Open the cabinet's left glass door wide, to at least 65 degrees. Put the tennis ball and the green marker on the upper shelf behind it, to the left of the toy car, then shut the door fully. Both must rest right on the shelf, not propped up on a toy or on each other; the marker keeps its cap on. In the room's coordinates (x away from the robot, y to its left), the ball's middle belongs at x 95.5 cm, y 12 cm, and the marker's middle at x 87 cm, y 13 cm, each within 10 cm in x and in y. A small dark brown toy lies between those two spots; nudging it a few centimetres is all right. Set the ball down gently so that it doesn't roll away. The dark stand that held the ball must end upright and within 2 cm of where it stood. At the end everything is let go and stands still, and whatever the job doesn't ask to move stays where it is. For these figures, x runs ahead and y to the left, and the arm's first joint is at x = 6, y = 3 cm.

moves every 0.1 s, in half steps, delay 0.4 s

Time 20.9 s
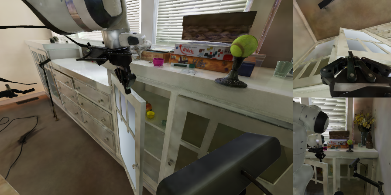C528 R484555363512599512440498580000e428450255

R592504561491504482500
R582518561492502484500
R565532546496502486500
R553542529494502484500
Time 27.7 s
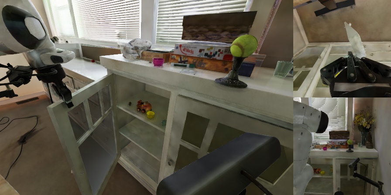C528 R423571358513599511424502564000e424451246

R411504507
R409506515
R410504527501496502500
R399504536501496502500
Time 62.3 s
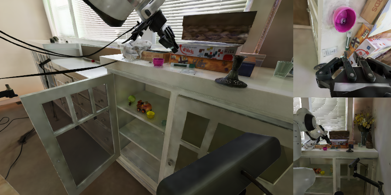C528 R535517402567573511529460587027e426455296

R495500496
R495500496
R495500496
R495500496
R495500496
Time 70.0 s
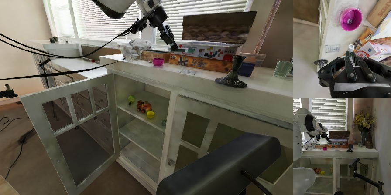C528 R534516400561579504525476594016e427456298

R472502490496488501490
R444502477492474503490
R436502473492472503490
R418500464492466503490
R408500456493462504490
R417502459493466504490
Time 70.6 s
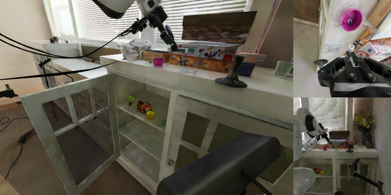C528 R533516401561579504523477595016e427456297

R412504455493464504490
R409506455492460503490
R419508463495466503490
R416506460493464504490
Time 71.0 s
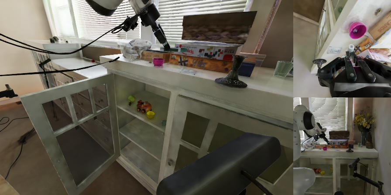C528 R523516398559580509507483598016e422452290

R410506459493462504490
R419504465493466504490
R413502464493464504490
R407502462493462504490
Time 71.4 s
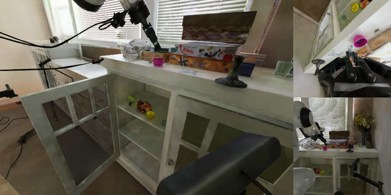C528 R512516393555582515490488599016e417448280

R420502467495466503490
R414506466495464503490
R409508465495460503490
R422510470497466502490
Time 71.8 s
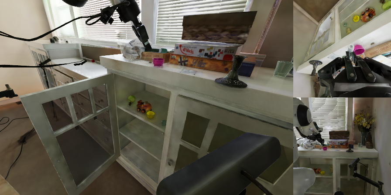C528 R501516388550585519473494596016e412447272

R421524479497464502490
R419538487498462504490
R431540494499466503490
R440554504501468504490
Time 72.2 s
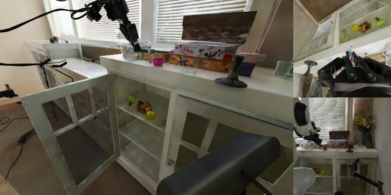C528 R490516385544587523456499590016e408446264

R448564513502470503490
R448574520502468503490
R463558517504478502490
R468564524504480502490
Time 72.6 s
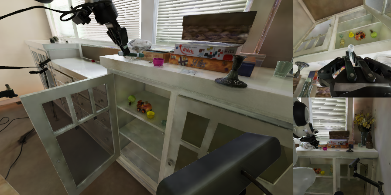C528 R480520383540588526443501582016e406446259

R472570533504478502490
R471584543502476503490
R478570539502482503490
R479574541502482503490
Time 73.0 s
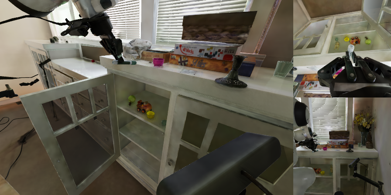C528 R472530385535589531431502572016e406447258

R476576543502480503490
R471584546504476502490
R477568537504482502490
R477572537502482503490
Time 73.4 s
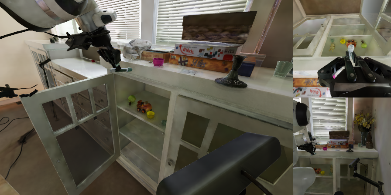C528 R468540388531589534424502565016e408446262

R475576538502480503490
R471582543504478502490
R477568534503482501490
R477574534503482501490
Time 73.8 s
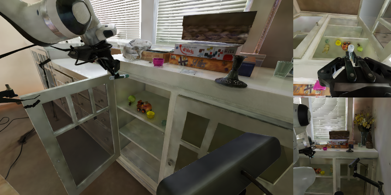C528 R465549393528589537418501558016e410446269

R475576538501480502490
R473584542503478501490
R479568536503484501490
R482572541504486499490
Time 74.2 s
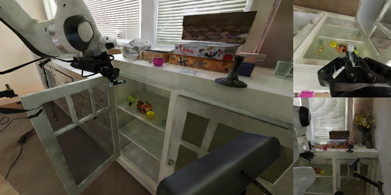C528 R461560398523589539413501548016e413448278

R482572548506484498490
R480578559508482497490
R487564552505486497490
R500566560511492495490
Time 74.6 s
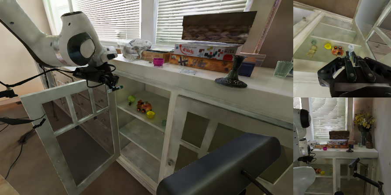C528 R457570401518589541408500540016e415450287

R508566569516496494490
R511566574519496492490
R507560565516496494490
R509552564516500494490
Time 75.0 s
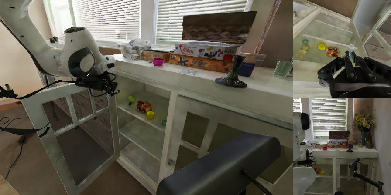C528 R453580406515588545405500532016e417453297

R510542561517502493490
R512532557517504493490
R510526551514502493490
R510524544513502494490
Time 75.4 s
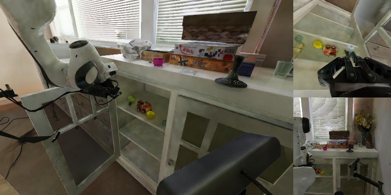C528 R454588414516584551405500531016e420459307

R511518538510502493490
R512516533510502493490
R511516531510502493490
R508516530510502493490
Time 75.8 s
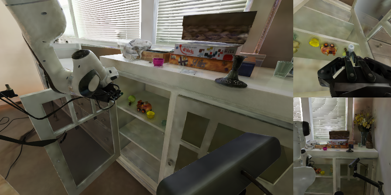C528 R454592420518581556405499532016e421465315

R507516529510502493490
R506512523508502494490
R505510518507500496490
R504506514
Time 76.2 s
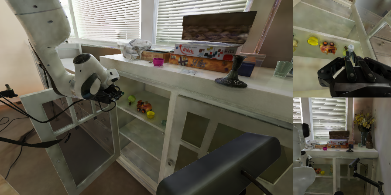C528 R456594423520578559406499533016e421468319

R503504512
R505502511
R504504509
R503504508
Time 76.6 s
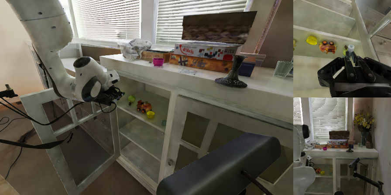C528 R456595425521576561406499534016e421470321

R500506507
R499504506
R498502504
hold
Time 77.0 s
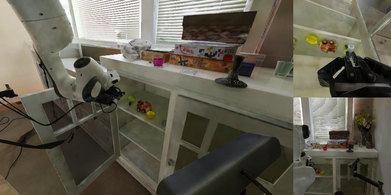C528 R457595426521576562406499534016e421471322

hold
R501496497
hold
hold
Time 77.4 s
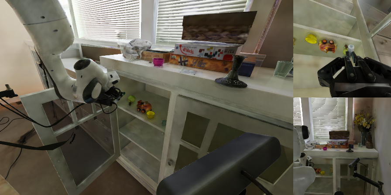C528 R456596427522575562406500533016e421472323

hold
R498498497
R498498497
hold
R502522513498492501490
R507548529497484499490
R511570541496476501490
R519590553497474502490
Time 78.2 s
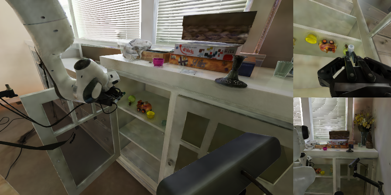C528 R457596427522575563406500533016e421472323

R524600561497472502490
R524598564499472503490
R519594574500470500490
R513588580500470500490
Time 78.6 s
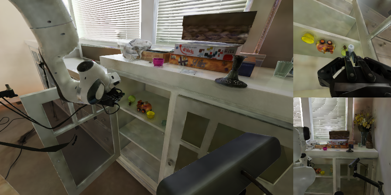C528 R456600429518576563404501527016e425475325

R510578580500472500490
R505562590500472500490
R504550599502474499490
R503536590502478499490
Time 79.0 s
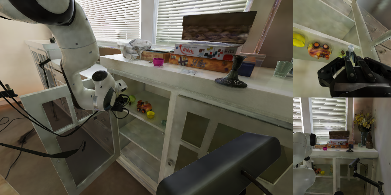C528 R459613436509577563401500515016e437487328

R500528594503480498490
R498524590503482498490
R496520584502482499490
R502516564502486499490
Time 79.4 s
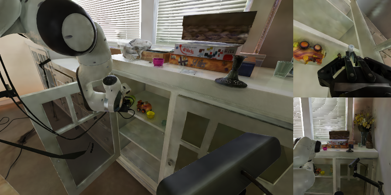C528 R459621445502578562400499504016e446499330

R507518553504490499490
R510520544503492498490
R508520540503492498490
R504518538502490499490
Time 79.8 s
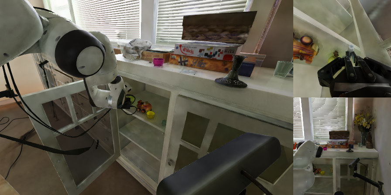C528 R456624457497579562400499495016e450510331

R505516535502492499490
R506512527502492499490
R510514522502494499490
R509518518502494499490
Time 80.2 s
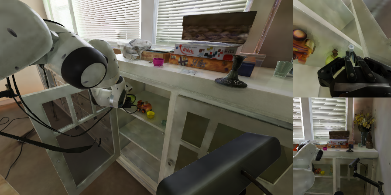C528 R457626462495578562400499493016e450516332

R508520516
R507518514
R506514513
R508510512
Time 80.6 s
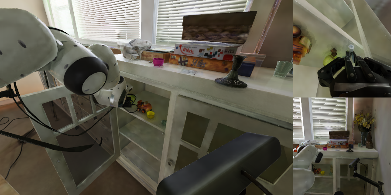C528 R456628466494579561400499491016e450520333

R507506510
R506504508
R504502507
R504504507
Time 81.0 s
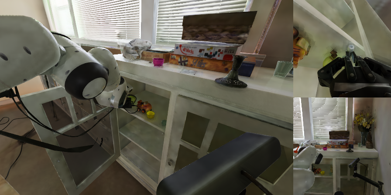C528 R456630467494579562400499491016e450523334

R506504506
R507504503
R507502500
R503504498
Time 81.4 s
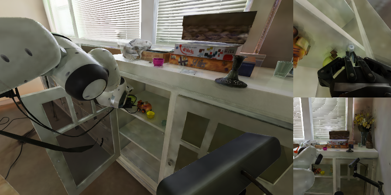C528 R456630468494579562400500490016e450524334

R499504496
R498504497
R497504495
R497504495
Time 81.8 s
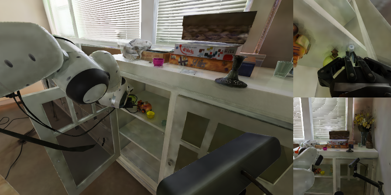C528 R457630469493578562401500489016e450526333

R497504495
R497504495
R497504495
R498504497
R498502497500500500514
R498502497500500500513
R498502497500500500513
R498500497
R501492502
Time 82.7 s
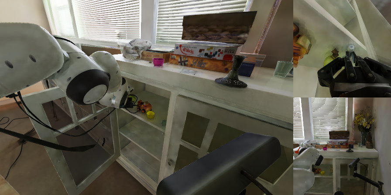C528 R457630469493578562401500489016e451526333

R502486503
R502486503
R502486503
R501488502
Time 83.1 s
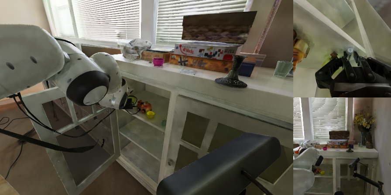C528 R457632468493578562401499489029e451527333

R503492501
R502494499
R502474482
R502456463
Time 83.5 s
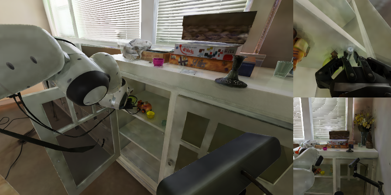C528 R457632468493578562401499489029e451527333

R506454433498506501500
R511458408497514502500
R512470396496518505500
R508476386496522505471
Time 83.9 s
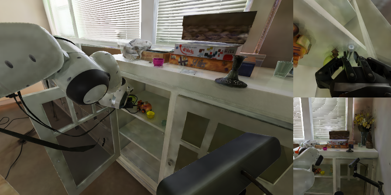C528 R457629468493577563401501489029e451525333

R501478386494526506471
R495478388494528506472
R489480416494522506489
R472454412489524505500
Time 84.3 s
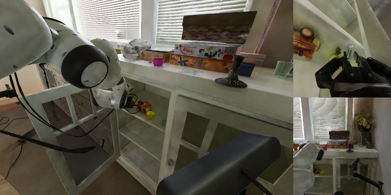C528 R460624459497576565400502493029e451513331

R461432403483528507500
R449408392478530507500
R435388382474532508500
R428382375472530509500
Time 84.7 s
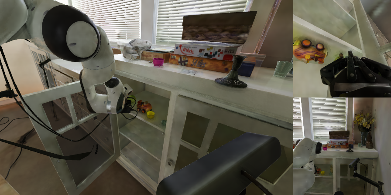C528 R461622444503577564400502502000e446500330

R442412404478522507500
R440414403478520507500
R436418405478516507500
R427412402477514506500
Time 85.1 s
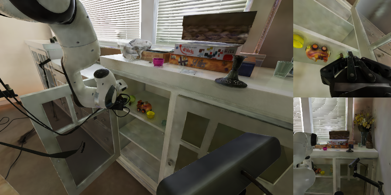C528 R457611432508582557401501514000e436483326

R409398404477508506500
R400390406480504506500
R389386411483496507500
R387386414484492506500
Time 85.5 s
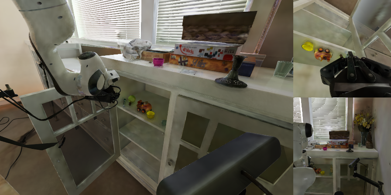C528 R450598418511588547402501522000e424465314

R383388419484484506500
R379390424486478504500
R378390430486474504500
R378388433488474503500
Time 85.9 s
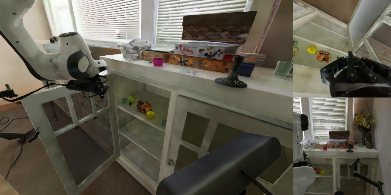C528 R437584405510592538403502522000e415453297

R372390439489472505500
R368392444489470505500
R370414467492470506500
R374436488494472506500
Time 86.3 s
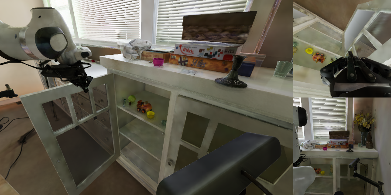C528 R422569393506595530401502514000e408447277

R379454509496472505500
R407470516496478505500
R407476534499480506500
R403480546499478506500
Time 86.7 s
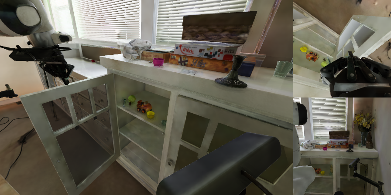C528 R406556385503597525400502501000e405446261

R388484556499476506500
R400488555497480507500
R396502560496480508500
R393514563496480508500
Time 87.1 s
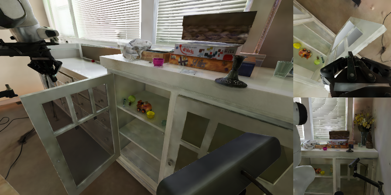C528 R395553384501597525400503492000e404446258

R399516561496480508500
R419534552496484508500
R444546542497490507500
R459538535500492507500
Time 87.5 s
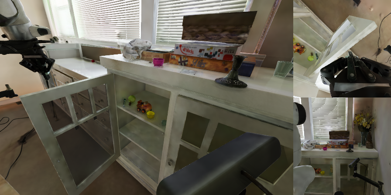C528 R385553387499597525401503484000e403446262

R470540530500494507500
R473538525501494504500
R477538520501496504500
R479528519501496504500
